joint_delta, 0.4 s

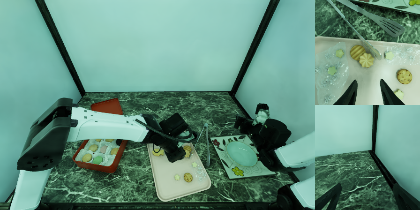R joints 4 89 9 72 15 3, 352 -434 123, 96 -24 -15, -24 -97 -2, 94. L joints -66 126 94 -29 3 4, 209 -89 51, 14 -47 -87, -94 -33 2, 45. Camera -87 1 580, 76 1 -65, 0 -100 -1

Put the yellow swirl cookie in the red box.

L499501508529490497499
